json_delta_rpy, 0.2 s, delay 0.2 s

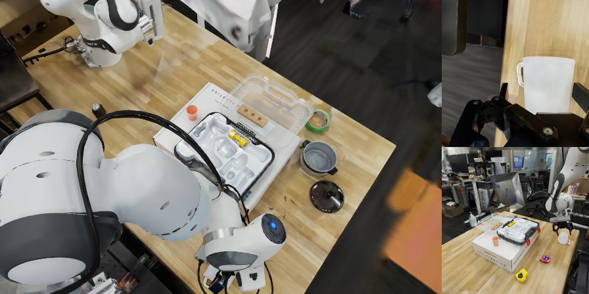R 307 -324 57, -38 13 -91, 92 10 -37, 89. Camera 269 -351 1001, 36 28 -89, 62 -78 1

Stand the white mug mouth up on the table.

{"arm": {"position": {"x": -0.9, "y": -0.1, "z": -1.6}, "rotation": {"roll": 6.5, "pitch": 1.1, "yaw": -2.5}, "grip": 1.00}}
